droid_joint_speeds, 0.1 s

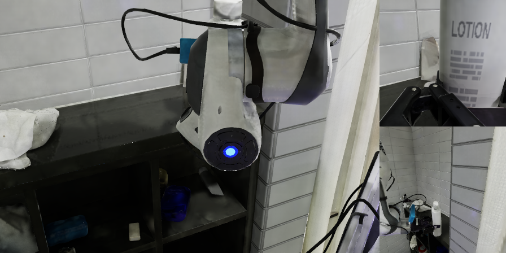R joints -4 22 -7 -156 -127 101 1, 399 -286 410, 46 -88 -11, -89 -46 -1, 64. Camera 73 412 738, 43 -75 -51, -87 -50 0

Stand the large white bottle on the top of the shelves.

[-0.12, 0.18, -0.11, 0.35, -0.19, 0.18, -0.08, 0.74]
